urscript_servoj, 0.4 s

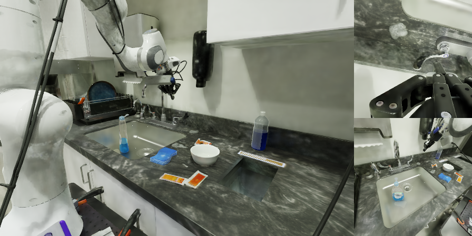R joints 5 3 3 -125 -2 159 -1, 657 89 224, 49 6 -87, -17 99 -3, 1. Camera -103 -485 375, 78 56 -27, 58 -81 -1
servoj([0.0856, 0.0580, 0.0513, -2.1892, -0.0396, 2.7754, -0.0097])
rq_move(254)

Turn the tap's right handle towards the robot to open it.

servoj([0.0882, 0.1121, 0.0609, -2.1331, -0.0126, 2.8023, -0.0142])
